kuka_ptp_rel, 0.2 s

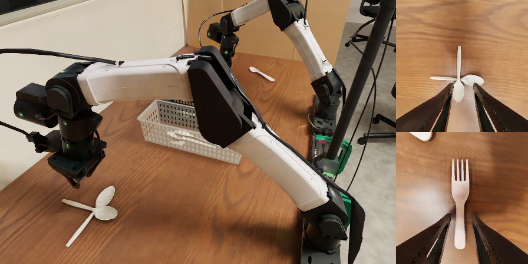R joints -25 135 106 -54 -6 -43, 441 -439 14, 14 5 -99, 30 -95 0, 38. L joints 9 138 130 -67 2 9, 519 340 97, 24 1 -97, 2 -100 -1, 35. Camera 120 633 540, 30 -74 -60, -93 -37 0

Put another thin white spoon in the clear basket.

R: GRIP(39.0)
L: PTP_REL {A1 0.00, A2 -0.06, A3 0.03, A4 -0.02, A5 -0.01, A6 -0.04}
L: GRIP(35.6)
